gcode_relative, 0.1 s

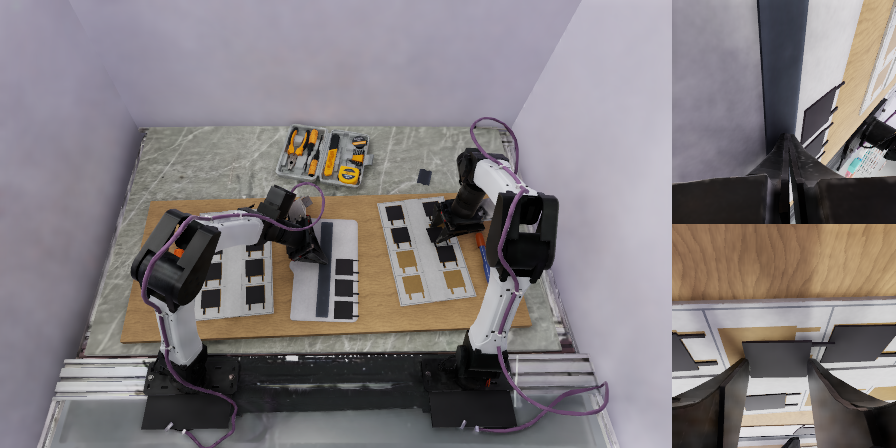R 352 -288 37, -9 5 -100, -98 -18 8, 43. L 280 17 33, 8 -71 -70, 4 -70 72, 0. Camera -164 10 964, 50 -2 -86, -1 -100 2

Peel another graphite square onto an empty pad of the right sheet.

T1 G91 G1 X3.3 Y0.5 Z9.1 A-0.5 B-1.2 C-0.1 S33.3
T2 G91 G1 X0.0 Y0.4 Z0.0
